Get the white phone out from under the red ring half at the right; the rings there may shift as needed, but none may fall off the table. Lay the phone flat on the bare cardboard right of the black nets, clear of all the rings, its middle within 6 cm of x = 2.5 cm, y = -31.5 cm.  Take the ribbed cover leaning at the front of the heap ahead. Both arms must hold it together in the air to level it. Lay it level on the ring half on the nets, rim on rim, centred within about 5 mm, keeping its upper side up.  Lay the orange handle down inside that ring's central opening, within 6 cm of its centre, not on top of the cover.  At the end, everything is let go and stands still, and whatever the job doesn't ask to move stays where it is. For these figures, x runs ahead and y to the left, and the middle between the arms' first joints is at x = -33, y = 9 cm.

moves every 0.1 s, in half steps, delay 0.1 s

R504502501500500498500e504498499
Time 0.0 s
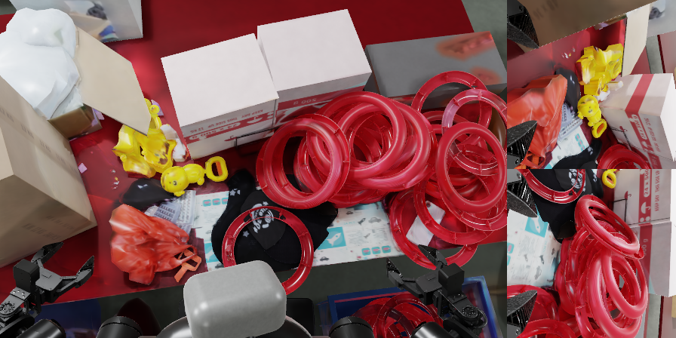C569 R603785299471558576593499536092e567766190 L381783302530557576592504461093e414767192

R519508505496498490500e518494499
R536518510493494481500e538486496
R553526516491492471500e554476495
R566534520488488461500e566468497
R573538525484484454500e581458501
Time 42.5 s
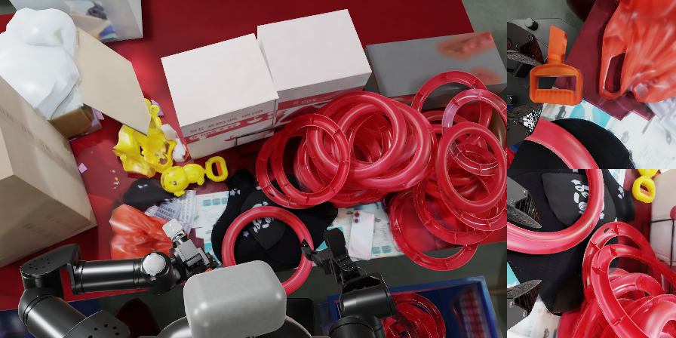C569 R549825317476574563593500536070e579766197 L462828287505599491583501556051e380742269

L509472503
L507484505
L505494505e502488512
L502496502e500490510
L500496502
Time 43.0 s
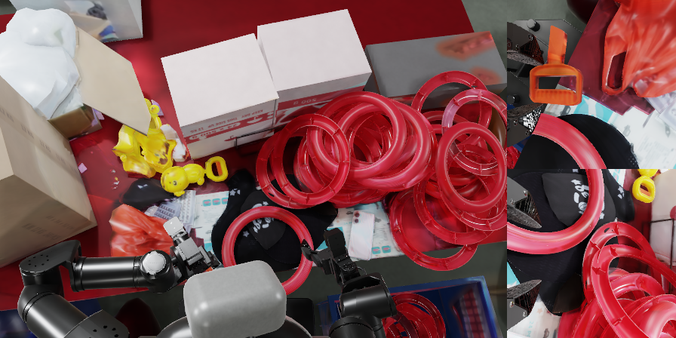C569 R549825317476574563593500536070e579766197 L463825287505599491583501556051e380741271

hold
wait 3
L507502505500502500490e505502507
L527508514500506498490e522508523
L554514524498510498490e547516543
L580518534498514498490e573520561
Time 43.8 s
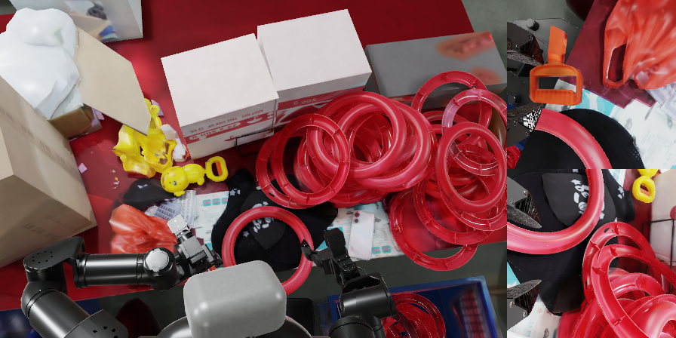C569 R549825317476574563593500536070e579766197 L468826289506599490585500552050e386742276

L602516540500518498490e593516572
L614512542502520500490e607510576
L622504541502520500490e619500572
L621496535502520500490e622490563
L613492532504518501490e615484550
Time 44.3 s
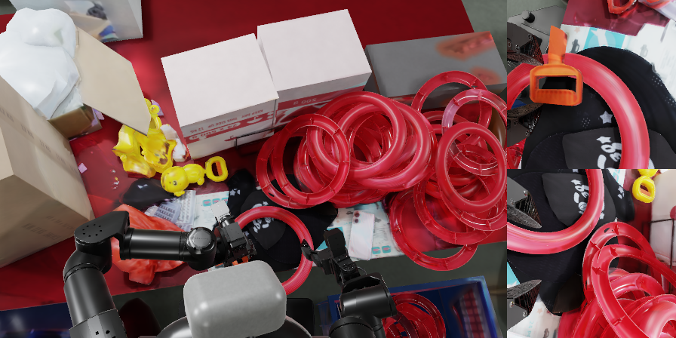C569 R549825317476574563593500536070e579766197 L493828297505599488592500539050e407744291

L597490525504516501490e603482538
L575490514502512502490e581482525
L546492511502506502490e551488514
L519498505e521494505
hold
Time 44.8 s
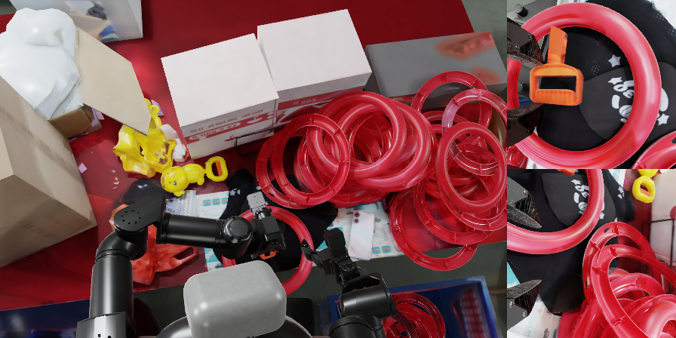C569 R549825317476574563593500536070e579766197 L512826302503599490596500529050e428741299

hold
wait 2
L500512502
L500524502
L498530498
L499532496
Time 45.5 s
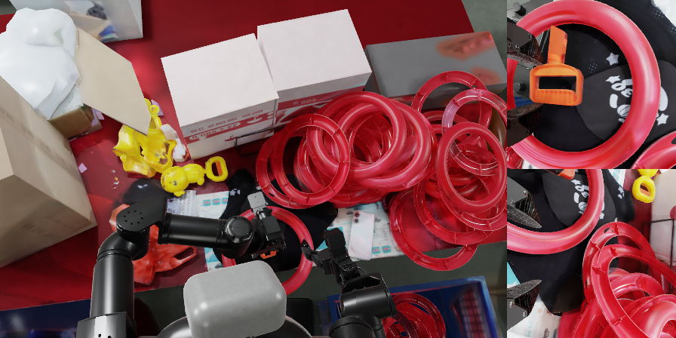C569 R549825317476574563593500536070e579766197 L512829302503600490596500529050e429741299

L499532496
L499530496
L499530496
L500530498
L500532498
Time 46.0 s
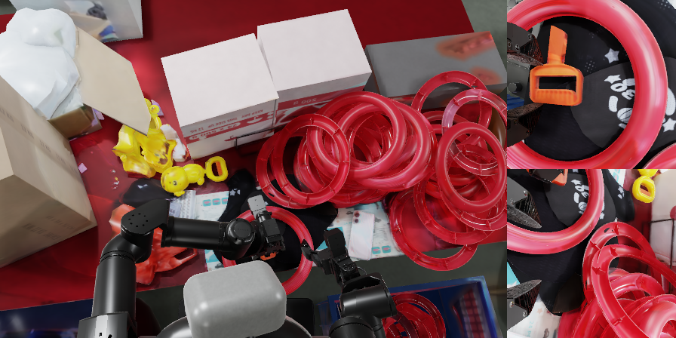C569 R549825317476574563593500536070e579766197 L512836302503600490596500529050e430744297

L500532498
L499532496
L499532496e504522485
L499518496500500500515e500518488
L499506496498500500515
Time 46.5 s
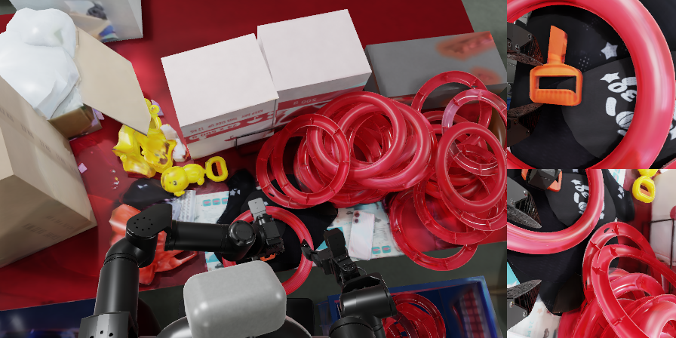C569 R549825317476574563593500536070e579766197 L512844302503600491596500529051e432747295

L500500498500500500512
L500500500500500500506
hold
hold
hold
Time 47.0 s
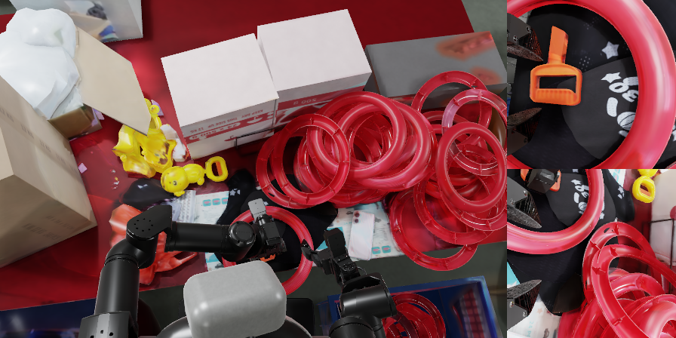C569 R549825317476574563593500536070e579766197 L513844302503600491596500529064e431748295

hold
L500488498
L500476498
L500470502
L501470504
L501470504
L501468504
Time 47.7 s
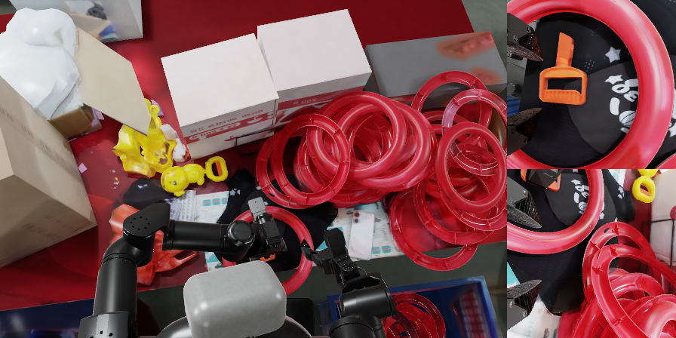C569 R549825317476574563593500536070e579766197 L512838301502599490596501529064e430746296

L501468504
L501468504
L500468502
L500468502
L502468502
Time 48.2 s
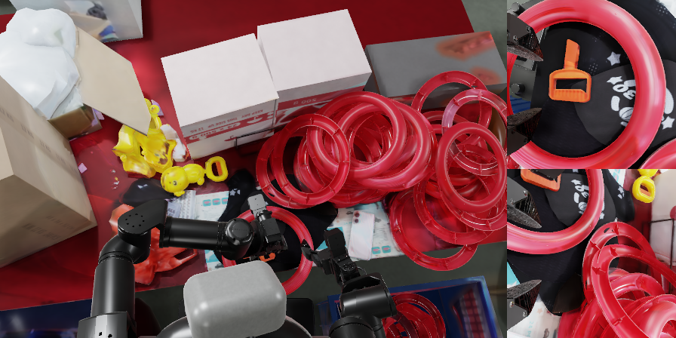C569 R549825317476574563593500536070e579766197 L512830301502599490596501529064e429743297

L503472504
L501484504
L498494502
hold
Le501490506
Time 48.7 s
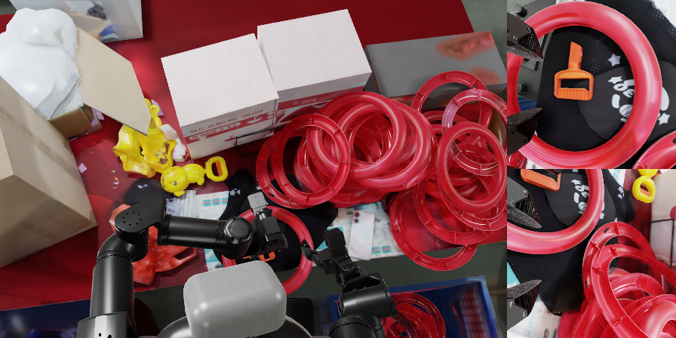C569 R549825317476574563593500536070e579766197 L512827301503599490596500529064e428742298

Le501490506
hold
hold
hold
hold
hold
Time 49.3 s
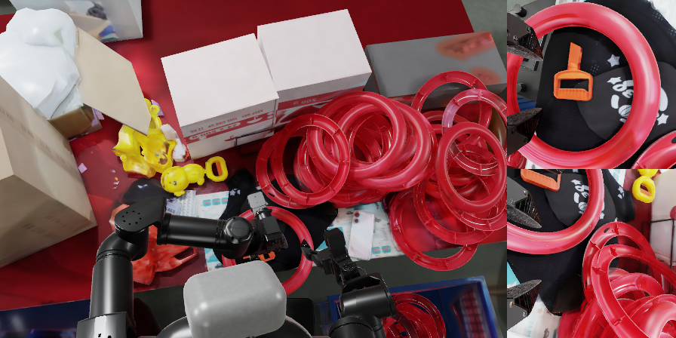C569 R549825317476574563593500536070e579766197 L512826302503600490596500529064e428741299

hold
hold
hold
hold
hold
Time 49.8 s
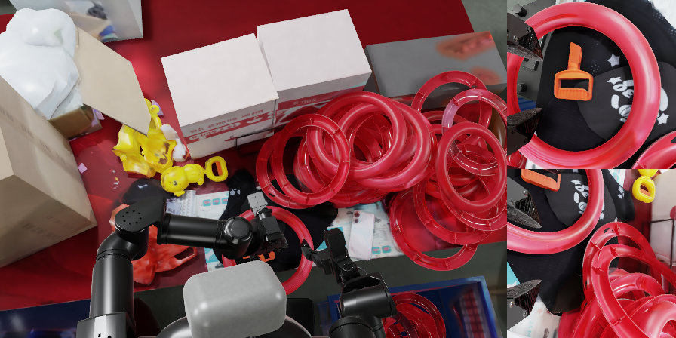C569 R549825317476574563593500536070e579766197 L512826302503600490596500529064e428741299

hold
hold
hold
hold
hold
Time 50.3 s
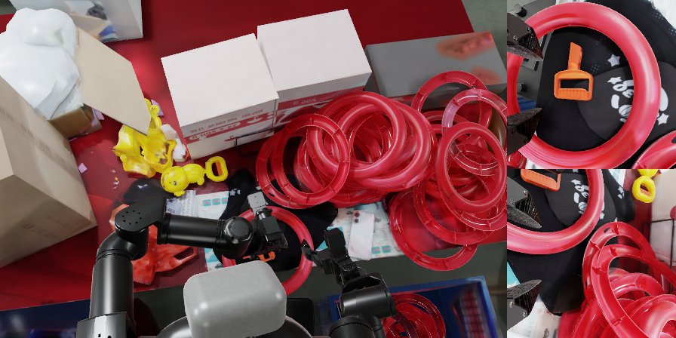C569 R549825317476574563593500536070e579766197 L512826302503600490596500529064e428741299

hold
hold
hold
hold
hold
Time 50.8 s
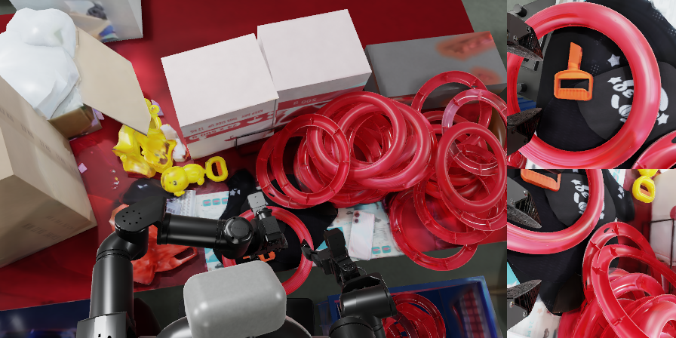C569 R549825317476574563593500536070e579766197 L512826302503600490596500529064e428741299

done
